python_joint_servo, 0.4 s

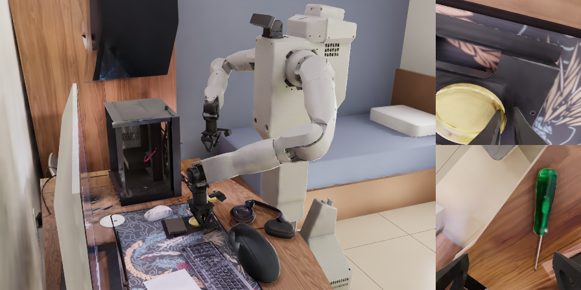R joints -41 -75 78 134 31 -13 74, 294 -241 122, 0 0 -100, 65 76 0, 79. L joints 53 56 -82 -90 -37 -40 64, 526 304 27, -7 1 -100, -19 98 2, 12. Camera 976 1695 883, -33 -88 -34, -94 35 0
right.servo_j([-0.707, -1.302, 1.357, 2.343, 0.547, -0.232, 1.288])
right.gripper.move(0.079)
left.servo_j([0.921, 0.984, -1.428, -1.572, -0.637, -0.694, 1.125])
left.gripper.move(0.012)

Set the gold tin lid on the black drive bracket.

right.gripper.move(0.080)
left.servo_j([0.932, 0.993, -1.423, -1.593, -0.616, -0.696, 1.145])
left.gripper.move(0.014)
